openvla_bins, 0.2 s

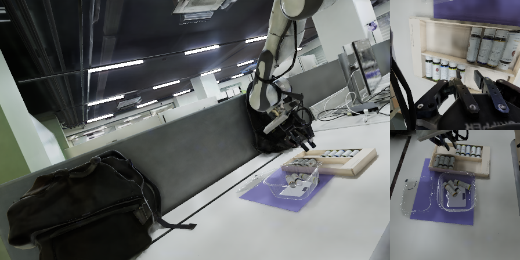R 490 73 851, 54 79 -29, -33 52 79, 29. Camera 362, -37 -93 -5

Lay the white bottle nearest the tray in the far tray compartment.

101 131 98 117 76 138 88
